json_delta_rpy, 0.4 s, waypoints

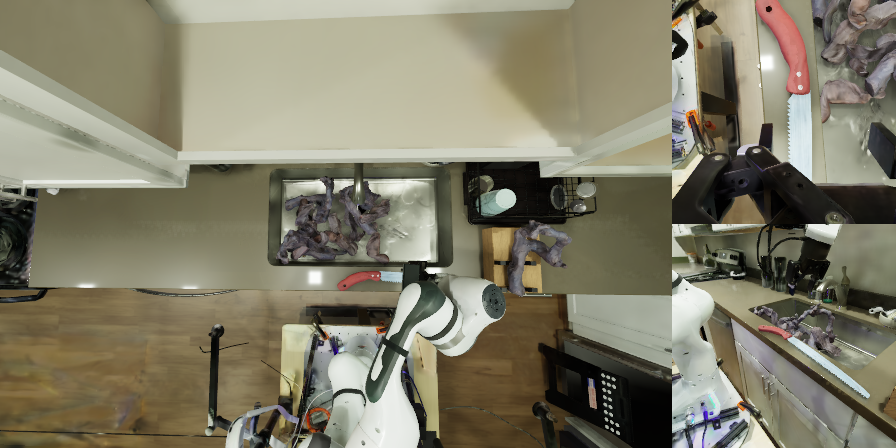R 336 -108 213, 0 37 -93, 100 -2 -1, 71. Camera 420 54 1150, 9 6 -99, 5 -100 -6

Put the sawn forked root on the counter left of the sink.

{"arm": {"position": {"x": 84.1, "y": -75.7, "z": 10.0}, "rotation": {"roll": -3.8, "pitch": -18.1, "yaw": -3.4}, "grip": 0.80}}
